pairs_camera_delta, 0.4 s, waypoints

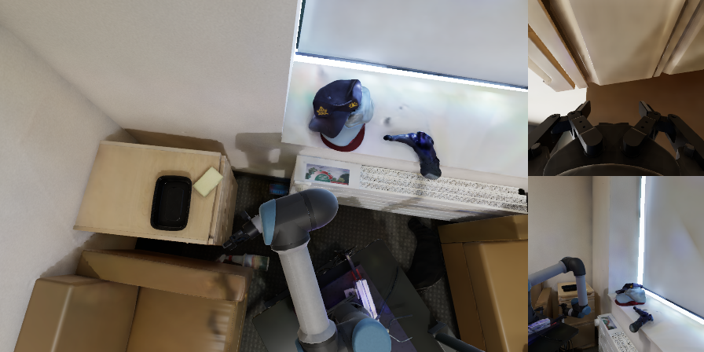R -163 315 1329, -81 58 -7, 14 32 94, 85. Camera 1226, 0 -24 -97

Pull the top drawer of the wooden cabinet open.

position x=-5 y=+6 z=+9 rotation rx=-0.4 ry=-1.6 rz=-0.4
